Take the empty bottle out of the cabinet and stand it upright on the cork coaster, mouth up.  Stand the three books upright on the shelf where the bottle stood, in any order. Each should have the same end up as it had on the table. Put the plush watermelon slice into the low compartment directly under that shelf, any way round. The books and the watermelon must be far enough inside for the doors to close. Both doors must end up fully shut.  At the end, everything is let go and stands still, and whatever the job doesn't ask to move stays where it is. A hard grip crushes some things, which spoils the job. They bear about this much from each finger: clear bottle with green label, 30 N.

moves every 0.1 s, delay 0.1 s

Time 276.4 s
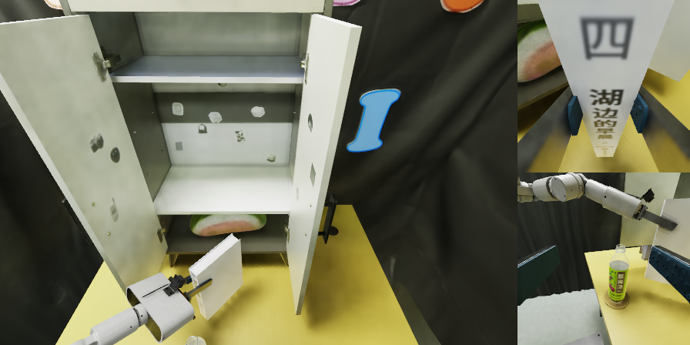C535 R490669293404505529529499596094e619639233 L466665358562539568575498434032e371638251 E500535

L536454540498501505490
L534449532496500504490
L531442529496499504490
L524436522496499504490
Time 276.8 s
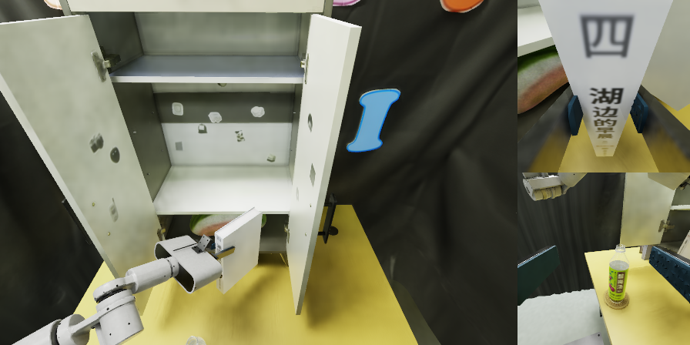C535 R490669293404505529529499596094e619639233 L478648370559547566575500433032e379632277 E500535

L519433516495498504490e541470550
L514431512496497504490e546468543
L512429508496496503490
L507431511497492502490
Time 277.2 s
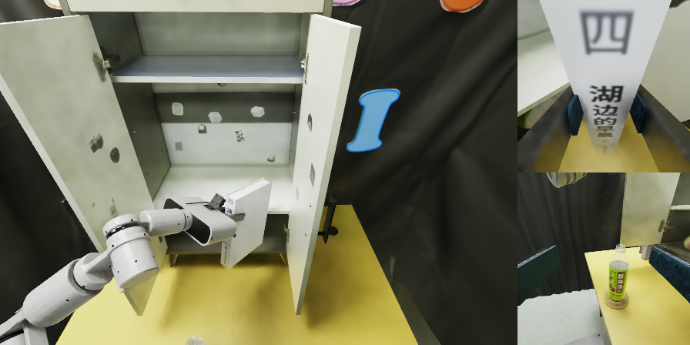C535 R490669293404505529529499596094e619639233 L485618377552557564578500437032e397616300 E500535

L504435515499489502490
L499450519502485500490
L496465521505482497490e530483506
L490485526509478497490
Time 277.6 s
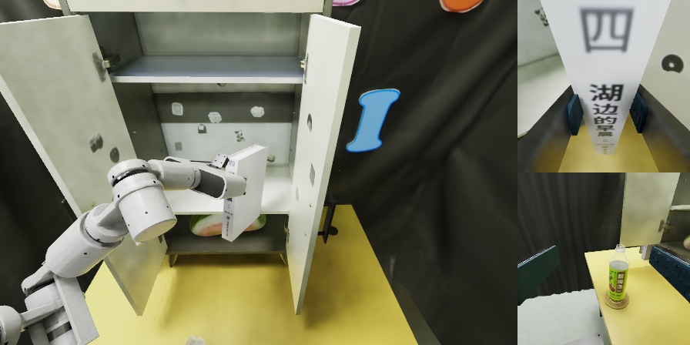C535 R490669293404505529529499596094e619639233 L485598385536555575590500456032e410603309 E500535

L486497529511476496490
L485503538512476497490
L486507546512477499490
L493505550508486500490
